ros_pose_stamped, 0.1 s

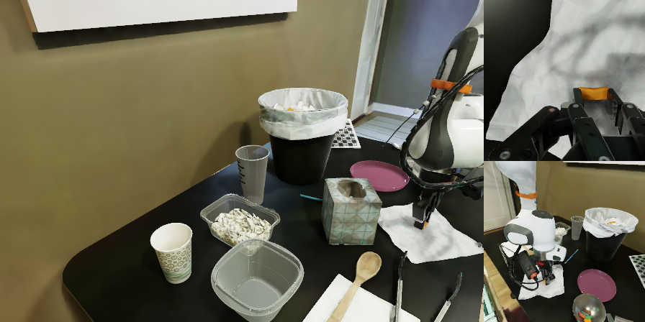R 317 -163 17, 1 0 -100, 11 99 0, 30. Camera 221 604 543, 63 -62 -46, -72 -69 -4
pose: {position: {x: 0.3172, y: -0.1628, z: 0.0174}, orientation: {x: 0.056, y: 0.998, z: 0.000, w: 0.004}}
gripper: {position: 0.0300}

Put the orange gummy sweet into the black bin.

pose: {position: {x: 0.3118, y: -0.1605, z: 0.0184}, orientation: {x: 0.055, y: 0.998, z: 0.001, w: 0.001}}
gripper: {position: 0.0000}
